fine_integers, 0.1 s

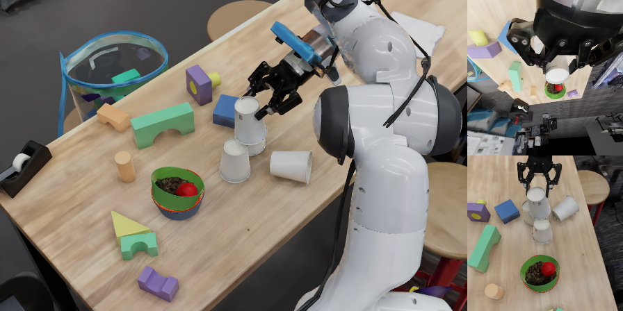R 550 -149 172, 2 90 -44, -100 4 4, 59. Camera -187 394 1130, 52 -35 -78, -56 -83 0
54951,-14944,17235,-14911,15891,9695,5863

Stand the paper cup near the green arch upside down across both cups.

55664,-14187,18209,-14910,15172,9854,5758
